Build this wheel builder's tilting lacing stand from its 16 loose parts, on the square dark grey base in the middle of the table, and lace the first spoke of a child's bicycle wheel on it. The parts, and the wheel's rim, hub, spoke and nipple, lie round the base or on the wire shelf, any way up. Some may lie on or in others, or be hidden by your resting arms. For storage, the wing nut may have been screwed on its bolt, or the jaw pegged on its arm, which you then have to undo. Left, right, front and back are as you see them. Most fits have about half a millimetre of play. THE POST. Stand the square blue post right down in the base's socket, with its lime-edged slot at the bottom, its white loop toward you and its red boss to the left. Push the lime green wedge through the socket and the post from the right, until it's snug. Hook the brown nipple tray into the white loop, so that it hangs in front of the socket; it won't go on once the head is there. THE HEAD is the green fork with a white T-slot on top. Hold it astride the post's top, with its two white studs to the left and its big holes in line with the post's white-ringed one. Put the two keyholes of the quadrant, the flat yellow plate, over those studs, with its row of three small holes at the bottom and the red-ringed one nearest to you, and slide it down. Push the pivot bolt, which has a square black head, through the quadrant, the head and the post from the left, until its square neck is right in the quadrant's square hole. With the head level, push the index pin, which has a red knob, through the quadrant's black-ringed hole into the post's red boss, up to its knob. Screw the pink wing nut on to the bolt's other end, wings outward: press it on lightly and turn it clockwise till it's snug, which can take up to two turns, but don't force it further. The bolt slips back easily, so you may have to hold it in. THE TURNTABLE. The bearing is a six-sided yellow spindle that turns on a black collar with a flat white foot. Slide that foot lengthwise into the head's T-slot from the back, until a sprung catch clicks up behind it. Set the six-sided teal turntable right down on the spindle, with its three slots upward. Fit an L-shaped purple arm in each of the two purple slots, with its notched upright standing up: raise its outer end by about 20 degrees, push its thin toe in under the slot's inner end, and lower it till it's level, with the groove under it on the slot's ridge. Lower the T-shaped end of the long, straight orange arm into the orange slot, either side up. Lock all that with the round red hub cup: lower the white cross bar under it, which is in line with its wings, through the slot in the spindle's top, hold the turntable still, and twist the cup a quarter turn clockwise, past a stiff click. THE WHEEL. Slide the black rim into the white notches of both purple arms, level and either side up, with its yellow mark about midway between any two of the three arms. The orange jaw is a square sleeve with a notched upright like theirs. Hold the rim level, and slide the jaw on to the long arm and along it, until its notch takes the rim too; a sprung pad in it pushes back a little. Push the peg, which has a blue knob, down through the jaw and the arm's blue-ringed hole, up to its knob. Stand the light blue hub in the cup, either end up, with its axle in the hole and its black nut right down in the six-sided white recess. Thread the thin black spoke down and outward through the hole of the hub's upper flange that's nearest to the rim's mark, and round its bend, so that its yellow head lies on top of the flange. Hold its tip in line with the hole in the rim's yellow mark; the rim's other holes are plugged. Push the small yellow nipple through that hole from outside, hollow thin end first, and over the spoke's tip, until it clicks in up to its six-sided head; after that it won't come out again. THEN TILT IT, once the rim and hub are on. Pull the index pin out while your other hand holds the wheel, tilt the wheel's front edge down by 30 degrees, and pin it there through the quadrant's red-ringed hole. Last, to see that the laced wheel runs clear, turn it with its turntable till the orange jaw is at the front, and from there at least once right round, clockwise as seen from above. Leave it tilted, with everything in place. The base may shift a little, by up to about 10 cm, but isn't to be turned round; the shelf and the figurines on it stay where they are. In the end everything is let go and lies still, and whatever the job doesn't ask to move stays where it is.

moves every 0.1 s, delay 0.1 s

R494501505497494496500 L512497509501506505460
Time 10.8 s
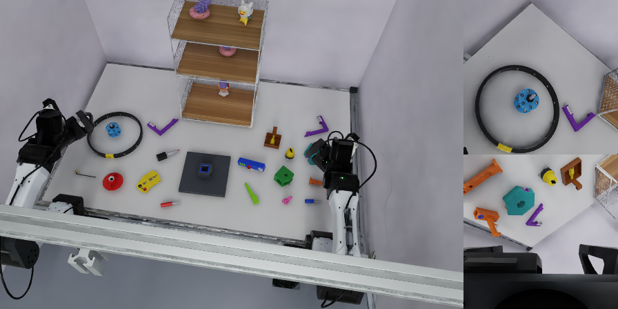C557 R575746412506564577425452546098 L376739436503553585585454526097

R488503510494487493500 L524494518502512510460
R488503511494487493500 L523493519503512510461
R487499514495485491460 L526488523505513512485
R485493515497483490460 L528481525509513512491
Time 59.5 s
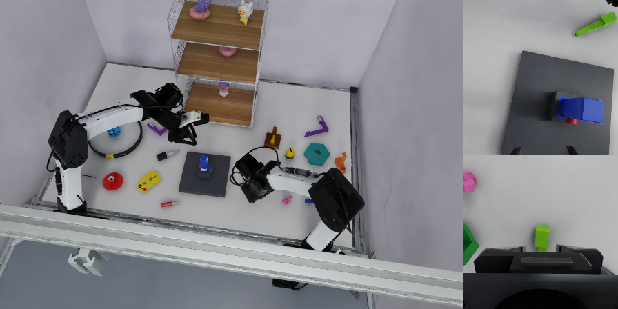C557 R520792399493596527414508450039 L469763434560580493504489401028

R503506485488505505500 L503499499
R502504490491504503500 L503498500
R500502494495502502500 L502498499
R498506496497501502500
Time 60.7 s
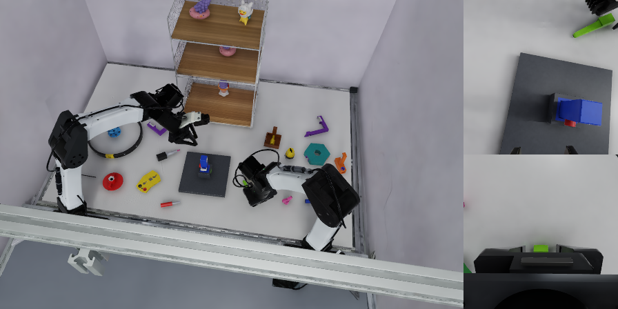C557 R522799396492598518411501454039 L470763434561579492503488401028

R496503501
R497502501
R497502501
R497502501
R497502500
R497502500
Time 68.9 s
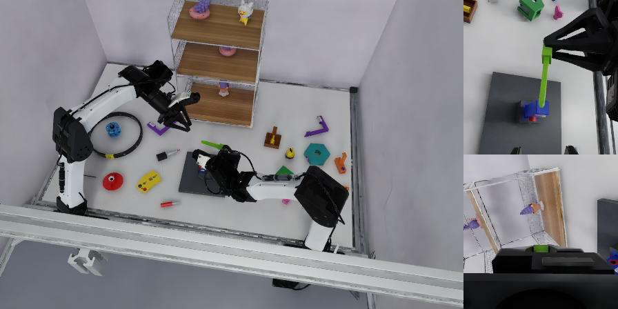C557 R495757424494534594476591465017 L467742433568566470491467406028

R500494499 L514507494493505496500
R500496499 L514507494494505496500
R500496499 L515506495494505495500
R500496499 L514507495494505496500
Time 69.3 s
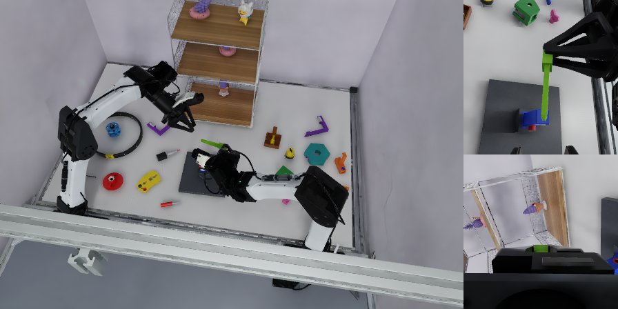C557 R495756424494533594476591467017 L470743433569564467487465407028

R500497499 L512506495495505496500
L510505495495504496500
L507504494495503497500
L506503494496503497500
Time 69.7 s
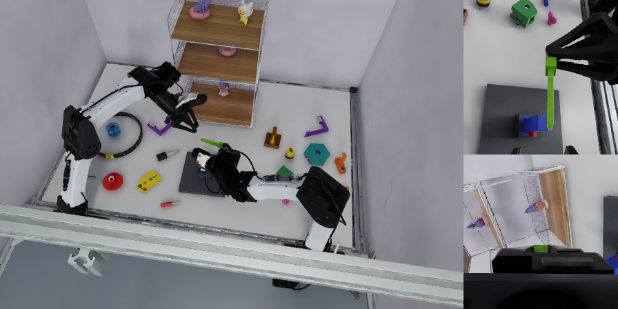C557 R495755424494532594475591467017 L472744433569564465486465407028

L505503495496503497500
L505503495496503497500
L505504496496502498500
L504504497497502498500
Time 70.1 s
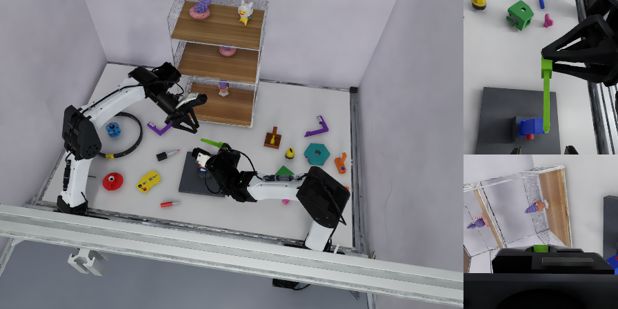C557 R495755424494532594475591467017 L472744432569562463484463408028

L502503498
hold
hold
L498502500
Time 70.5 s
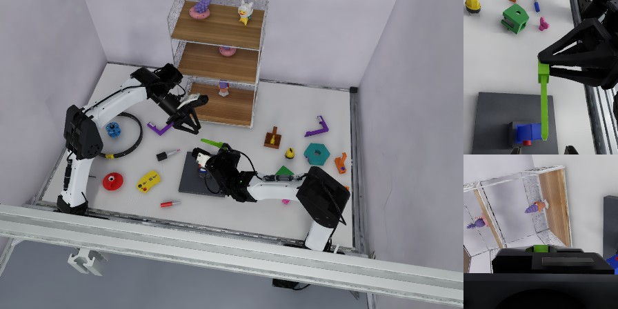C557 R495755424494532594475591467017 L473744432570560461482462409028

L498502500
L498502500
L498502500
L498501500
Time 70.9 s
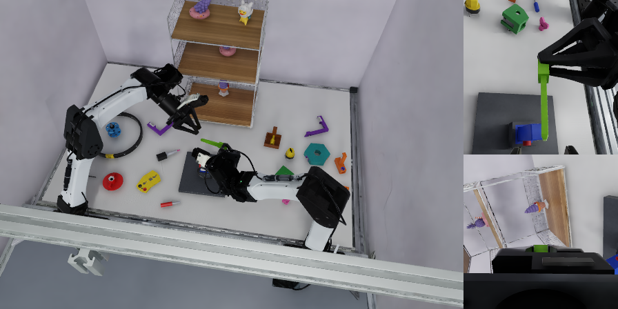C557 R495755424494532594475591467017 L473745432570560461481462409028

hold
hold
hold
L507503498501499500500
L514507496
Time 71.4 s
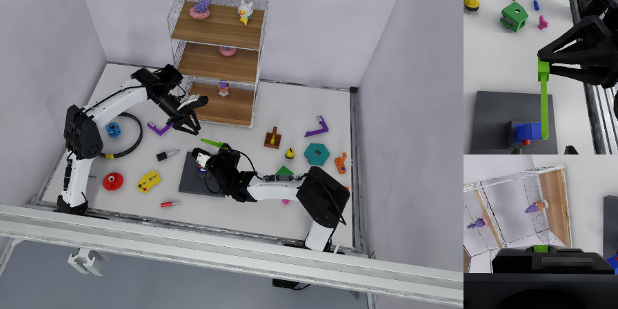C557 R495755424494532594475591467017 L473745432570560460482462410028

L515509495
L513507494
L510506497501497501500
L508505500501496501500
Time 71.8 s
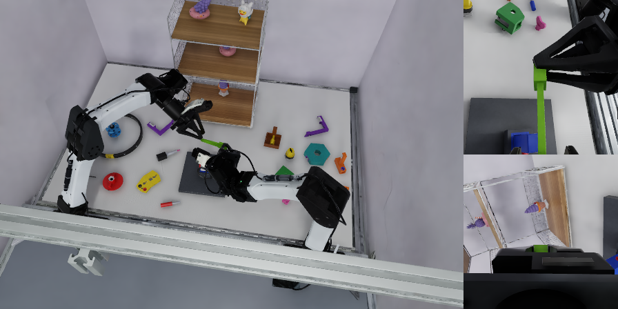C557 R495755424494532594475591467017 L477748429569559459480461410028

L508502500502497501500
L509501499503497501500
L509501498503497501500
L508503498502497502500
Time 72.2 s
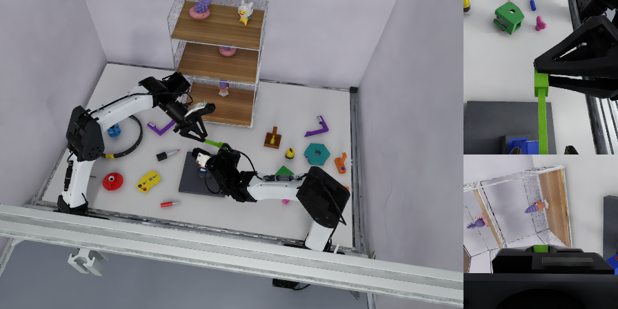C557 R495755424494532594475591467017 L479750428570559459480461410028

L507503499502497502500
L507502500502497501500
L506502501502497501500
L506503500502497502500
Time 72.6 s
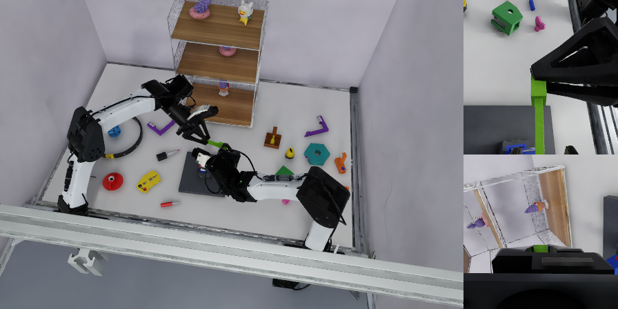C557 R495755424494532594475591467017 L481752426569559459480461410028

L506503500502497502500
L505503500502497502500
L503503501502497502500
L502502503502497502500
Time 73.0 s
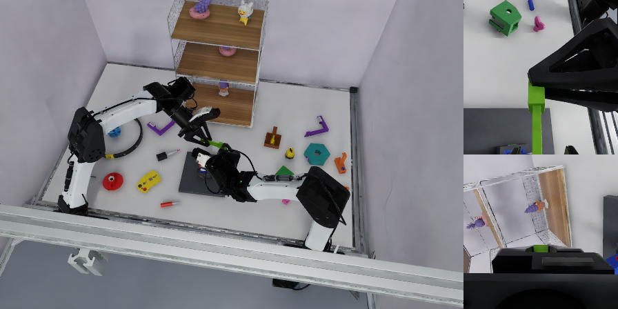C557 R495755424494532594475591467017 L482753425569559459480460410028

L501500504502497501500
L501499504502497501500
L501499503502497501500
L501498503502498501500
